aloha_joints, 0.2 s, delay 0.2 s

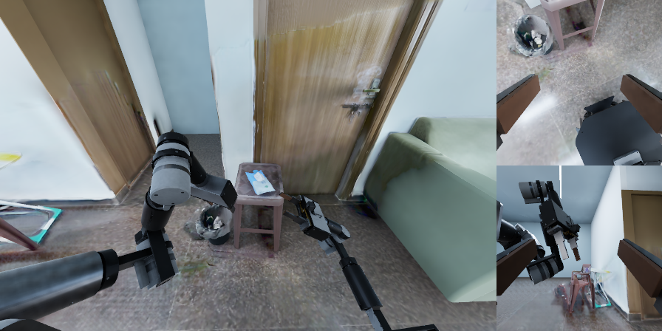R joints 117 -91 -96 -66 125 83 -91, 519 -118 803, 0 84 54, 100 0 0, 74. L joints -135 -116 146 -116 -20 140 -55, 499 94 817, 33 -17 -93, -39 -92 2, 74. Torso joints 357. Base. Camera 127 0 1239, 82 1 -58, 1 -100 -1
[-2.356, -2.021, 2.547, -2.019, -0.346, 2.447, -0.962, 1.00, 2.047, -1.592, -1.683, -1.157, 2.177, 1.448, -1.582, 1.00, 0.357, 0.000, 0.000, 0.000]

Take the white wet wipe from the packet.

[-2.356, -2.021, 2.547, -2.019, -0.346, 2.447, -0.962, 1.00, 2.047, -1.592, -1.683, -1.157, 2.177, 1.448, -1.582, 1.00, 0.357, 0.018, -0.009, 0.002]
